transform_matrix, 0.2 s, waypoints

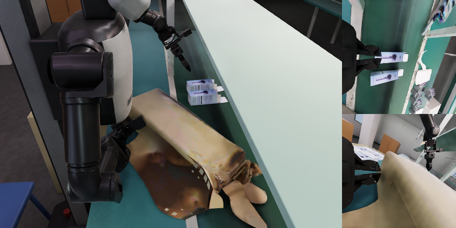R 47 202 66, 14 94 -32, 49 -35 -80, 3. L 387 602 124, 55 -15 -82, 10 -97 24, 3. Camera 181 -809 818, 6 81 -58, 100 -7 0
right matrix: 0.862 0.488 0.135 0.047 0.050 -0.348 0.936 0.202 0.504 -0.801 -0.324 0.066; gripper: 0.003
left matrix: 0.832 0.096 0.547 0.387 0.211 -0.966 -0.152 0.602 0.513 0.241 -0.824 0.124; gripper: 0.003

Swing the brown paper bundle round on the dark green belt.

right matrix: 0.848 0.499 0.178 0.068 0.005 -0.345 0.939 0.209 0.529 -0.795 -0.295 0.078
left matrix: 0.831 0.097 0.548 0.387 0.212 -0.965 -0.151 0.602 0.514 0.242 -0.823 0.124
